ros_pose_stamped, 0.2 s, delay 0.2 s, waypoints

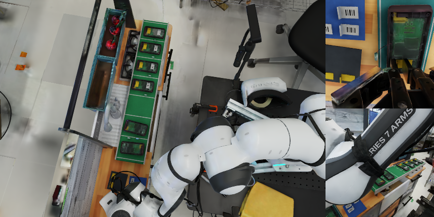R 621 381 39, 17 2 -99, -14 99 0, 15. Camera 455 201 1291, 5 -24 -97, -98 -19 0
pose: {position: {x: 0.6213, y: 0.3814, z: 0.0391}, orientation: {x: -0.069, y: 0.994, z: 0.006, w: 0.084}}
gripper: {position: 0.0150}

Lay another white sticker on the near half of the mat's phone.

pose: {position: {x: 0.5942, y: 0.3327, z: 0.0568}, orientation: {x: -0.063, y: 0.994, z: 0.005, w: 0.086}}
gripper: {position: 0.0146}
